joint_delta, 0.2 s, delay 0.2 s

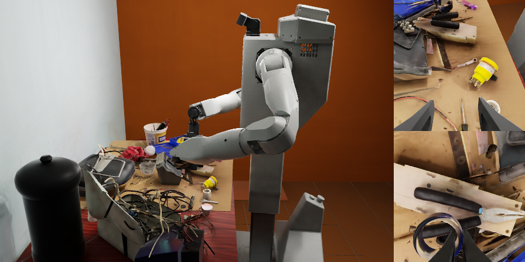R joints -20 -44 53 115 19 -50 66, 390 -57 99, 0 33 -94, 100 1 0, 8. L joints -13 75 -19 -111 30 -6 58, 349 269 175, -5 -82 -58, -100 6 1, 45. Camera 90 1793 901, 14 -93 -34, -99 -15 0

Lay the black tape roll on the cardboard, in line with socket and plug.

R556567493530611458548493 L500500500500500500500501
